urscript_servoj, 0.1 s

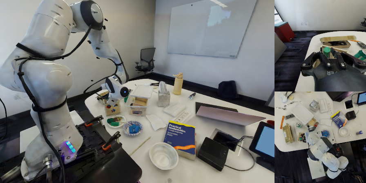R joints 31 39 -8 -132 112 116 12, 410 355 160, 5 90 -43, 100 -6 -1, 42. Camera 0 -485 631, 62 65 -44, 72 -70 -2
servoj([0.5343, 0.6808, -0.1462, -2.2983, 1.9616, 2.0208, 0.2055])
rq_move(134)

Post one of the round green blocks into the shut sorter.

servoj([0.5352, 0.6867, -0.1454, -2.2891, 1.9635, 2.0226, 0.2081])
